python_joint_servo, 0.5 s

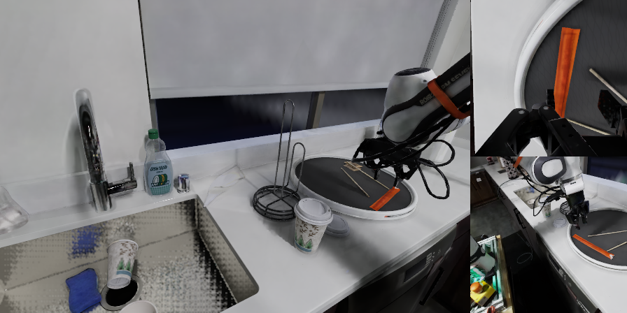R joints 51 14 -62 -132 -5 147 65, 537 -143 115, 7 -28 -96, 94 34 -3, 48. Camera 135 556 462, 84 -36 -41, -37 -93 4
arm.servo_j([0.888, 0.251, -1.078, -2.308, -0.089, 2.568, 1.129])
arm.gripper.move(0.048)

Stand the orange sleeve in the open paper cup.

arm.servo_j([0.843, 0.409, -0.996, -2.387, -0.049, 2.787, 1.223])
